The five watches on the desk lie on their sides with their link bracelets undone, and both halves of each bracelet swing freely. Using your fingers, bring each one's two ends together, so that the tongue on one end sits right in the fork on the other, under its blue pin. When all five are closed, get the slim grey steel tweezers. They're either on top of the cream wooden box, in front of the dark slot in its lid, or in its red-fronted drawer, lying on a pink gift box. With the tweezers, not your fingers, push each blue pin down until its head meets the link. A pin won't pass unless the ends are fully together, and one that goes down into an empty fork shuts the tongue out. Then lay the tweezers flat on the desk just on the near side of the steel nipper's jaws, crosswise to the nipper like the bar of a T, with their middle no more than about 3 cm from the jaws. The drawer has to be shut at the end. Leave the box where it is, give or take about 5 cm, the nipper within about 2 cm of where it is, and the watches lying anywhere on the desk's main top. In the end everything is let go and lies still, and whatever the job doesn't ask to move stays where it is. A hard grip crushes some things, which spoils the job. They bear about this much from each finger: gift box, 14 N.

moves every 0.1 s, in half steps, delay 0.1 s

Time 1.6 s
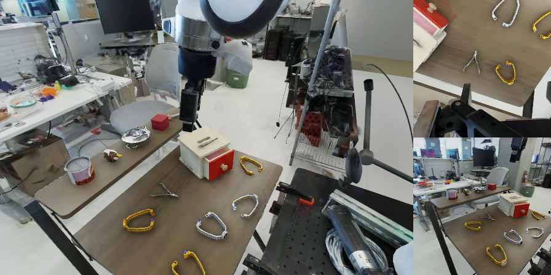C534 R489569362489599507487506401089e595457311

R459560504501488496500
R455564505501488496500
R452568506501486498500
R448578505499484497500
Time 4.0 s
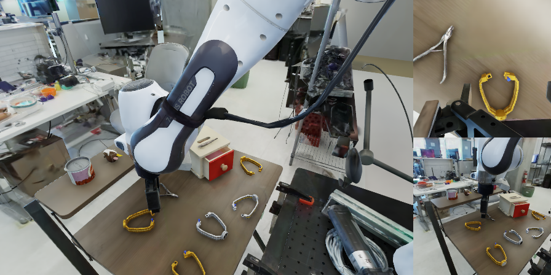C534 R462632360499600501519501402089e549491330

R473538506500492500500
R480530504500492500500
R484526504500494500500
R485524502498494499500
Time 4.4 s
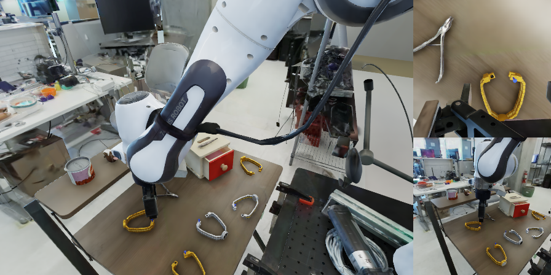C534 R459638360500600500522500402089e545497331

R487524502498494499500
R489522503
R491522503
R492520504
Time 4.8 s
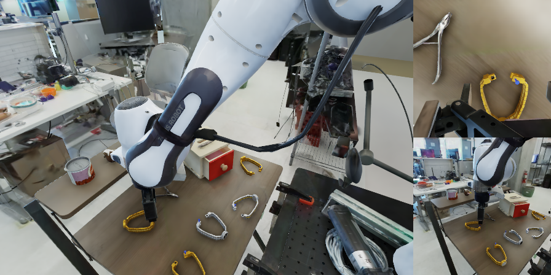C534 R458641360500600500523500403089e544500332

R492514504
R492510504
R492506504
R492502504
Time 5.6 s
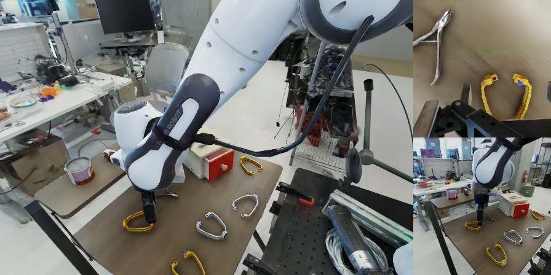C534 R457643360500600500524500403089e543502332

hold
hold
hold
hold
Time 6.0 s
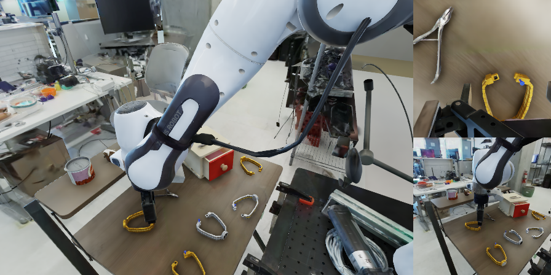C534 R457643360500600499525500403089e543503333

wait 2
R499510496
R497518495
R497520495501502498500
R495524496
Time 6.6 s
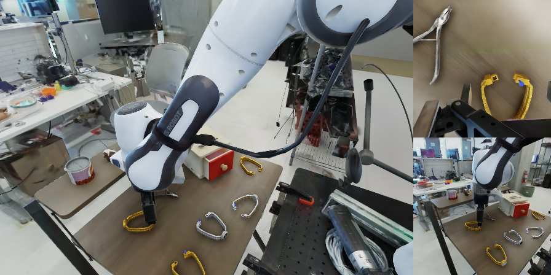C534 R457644360500600499525499403089e543503333

R494522498502504501500
R494520498
R494518498
R492516498
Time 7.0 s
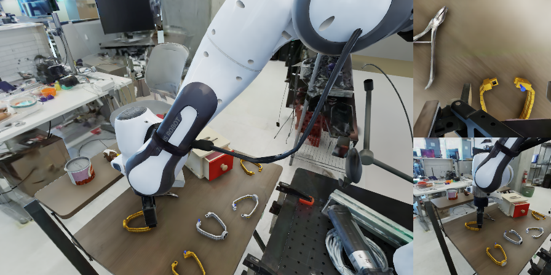C534 R458648359501600498525498403089e542506333

R492514500
R492510500
R492508500
R492506500
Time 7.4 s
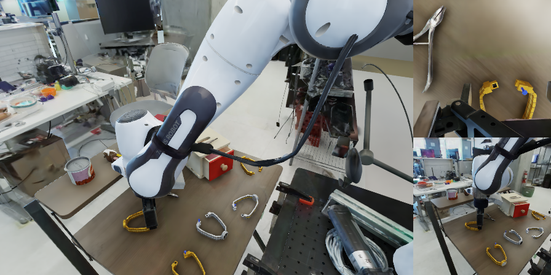C534 R457649359501600498525498403089e542507334

R492504500
R492502500
R492502500504504501493
R494502498504504501493
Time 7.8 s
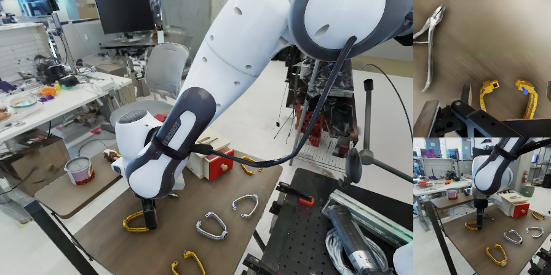C534 R457649359501600498525498403088e541507334

R497500501502504501490
R501500504
R502500507503502499460
R502498507503500499460
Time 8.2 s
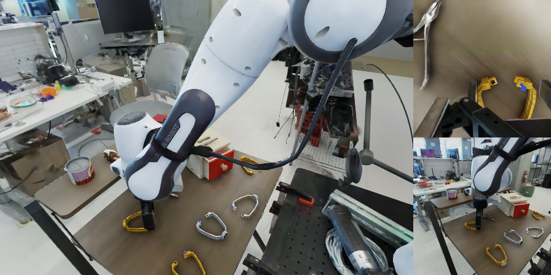C534 R456650359500600499523499403075e541507333

R501498503503500499461
R500498500500500500472
R503498499500500500482
R502500501500500500492
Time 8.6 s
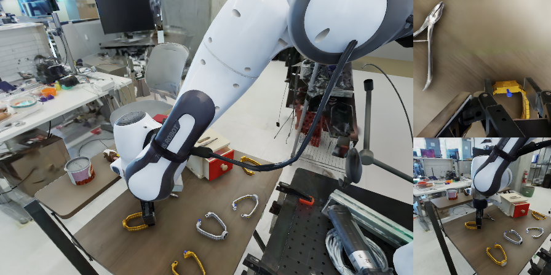C534 R456650359500600500523500403044e541507332

R502498501500500500528
R503498499500500500528
R503498499500500500527
R503498499500500500517
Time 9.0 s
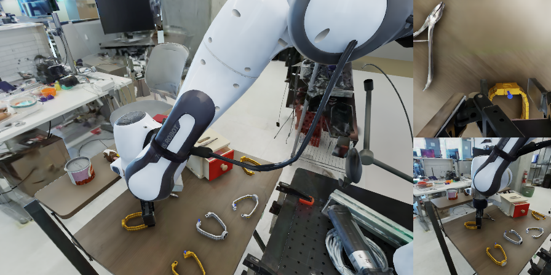C534 R456650359500600500523500403058e541507332

R503498499500500500508
hold
hold
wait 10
R500496500500500500465
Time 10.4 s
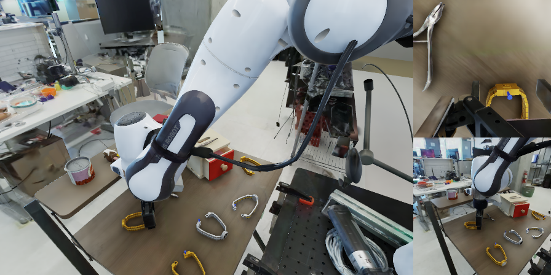C534 R456650359500600500523500403071e541507332

R500496500500500500465
R500498500498500499468
R503500499498500499478
R503500499498500499488
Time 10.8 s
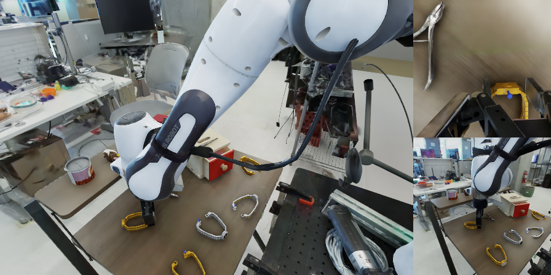C534 R456649359500600500523500403041e541507332

R503502499498500499494
R501502498498500499530
R500500500498500499530
R500500500498500499528
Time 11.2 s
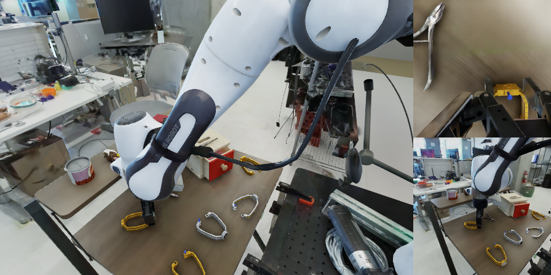C534 R456649359500600500523500403052e541507332

R500500500498500499518
R501500498498500499509
hold
hold
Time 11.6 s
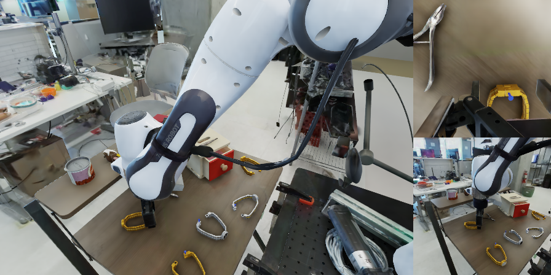C534 R457649360500600500523500403071e541507333

hold
hold
hold
hold
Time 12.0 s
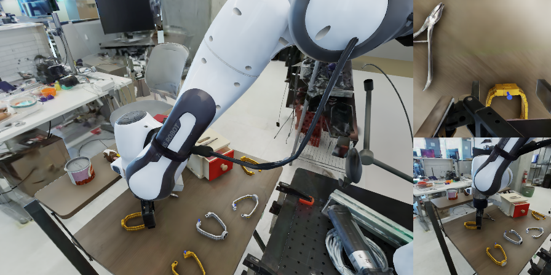C534 R456649359500600500523500403071e541507333

R496500499
R492500500
R492500500
R489500501
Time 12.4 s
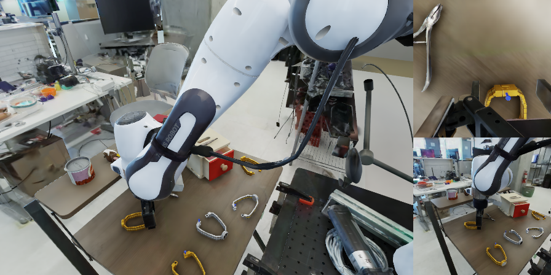C534 R457649359500600499523499403071e541507333

R489500503
R491502503
R491502503502500501465
R491502501502500501465
R491504501502500501468
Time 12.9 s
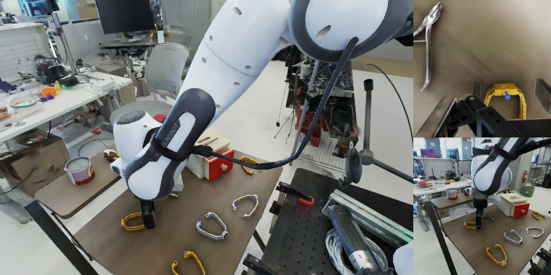C534 R456649359500600499523499403057e541507333

R491504501502500501478
R493504502500500500488
R496506501500500500495
R496506501500500500536
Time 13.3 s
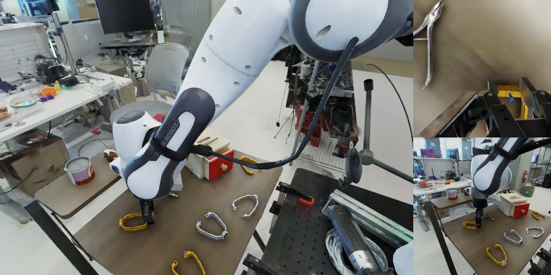C534 R456649359500600499523499403035e541507333

R496506501500500500536
R498506499500500500532
R500502500500500500523
R499500502500500500514
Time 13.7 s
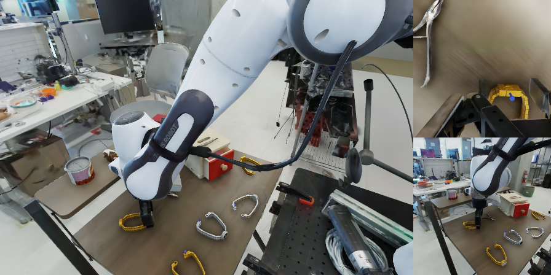C534 R455649359500600499523499403061e541508333

R501498503
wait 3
R509494499501500498500
R516490496499500496500
R516466495499500496519
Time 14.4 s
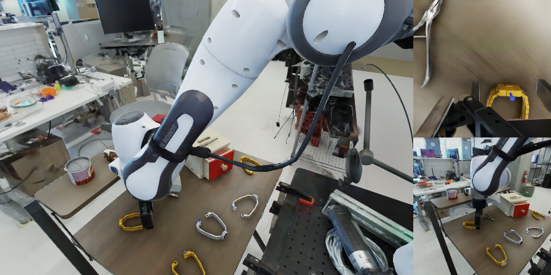C534 R455650359501600499523499403071e541507333

R517440493499502496519
R525426480501516498516
R535422467501532498506
R553436449503544499500
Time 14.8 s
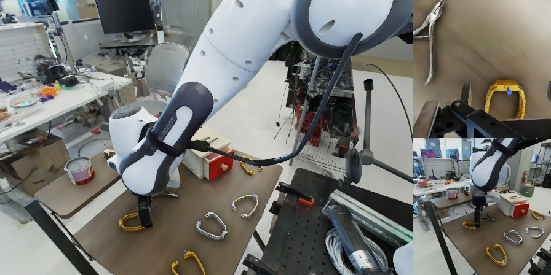C534 R455644358501600498517498402089e542504331

R566452441503550497500
R572466436503554499500
R569474438504556501500
R568480442505556504500
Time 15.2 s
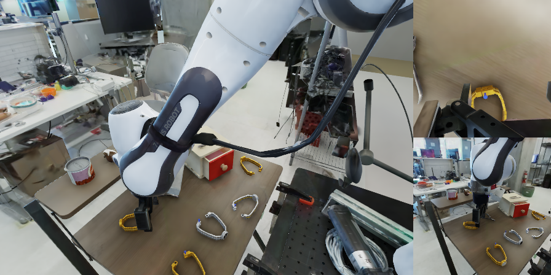C534 R462639349503600498492498400089e544496325

R568480443505556504500
R566480443505554504500
R566480443505554506500
R563480444505556506500
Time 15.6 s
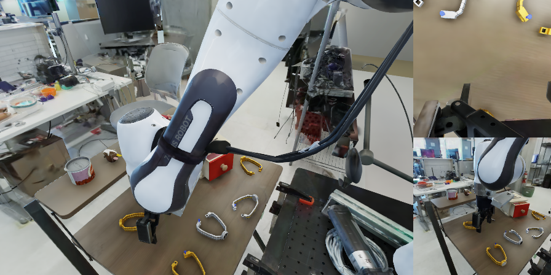C534 R468640342503600498469499405089e545491320

R565482445505556506500
R562486448505554506500
R557488453505548506500
R550488461503540505500
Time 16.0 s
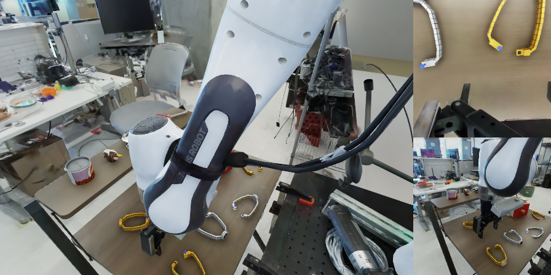C534 R476640332502600499443500418089e547487314

R540494473503534505500
R531498482503530505500
R524500489503526505500
R522502490503524505500
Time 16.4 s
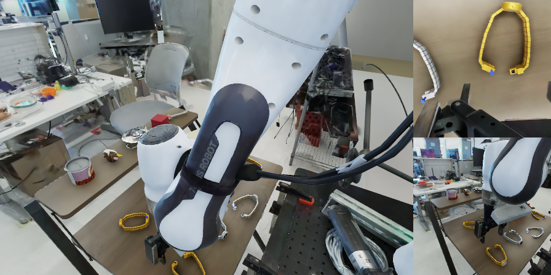C534 R480641329502600498432500427089e547486310

R517502493503518505500
R514504494505514504500
R509508497505508504500
R507512498503506503500
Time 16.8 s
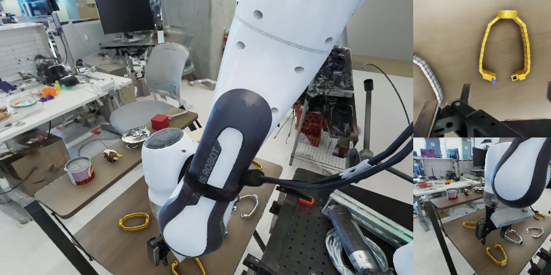C534 R482642328502600498427500431089e547486310

R506510500503504505500
R503508503503504505500
R503504503503504505500
R502502501503504505500
